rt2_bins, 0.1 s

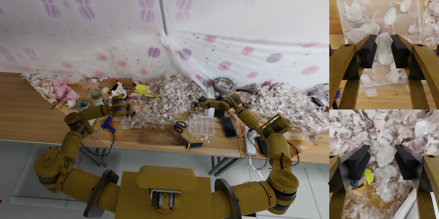R 695 -211 31, 57 30 -77, 56 -83 8, 40. L 524 287 44, 26 1 -97, 2 -100 -1, 23. Camera -93 6 1202, 51 2 -86, 7 -100 1

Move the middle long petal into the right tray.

0 128 128 128 128 128 128 139 129 128 130 128 128 128 199
